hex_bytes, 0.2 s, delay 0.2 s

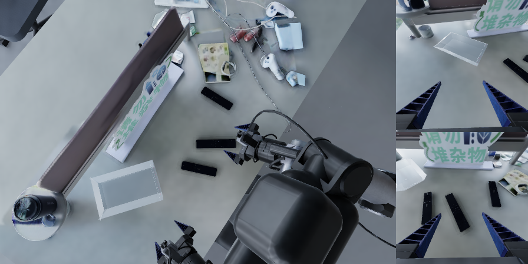R 135 1140 185, -72 61 34, 43 0 90, 103. L -116 1131 -171, -59 59 55, 68 0 74, 103. Camera 1249, 0 98 19, 100 0 0

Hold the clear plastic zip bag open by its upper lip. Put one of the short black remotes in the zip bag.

7D59878E87B88A581C7028C08D99867037818E588D
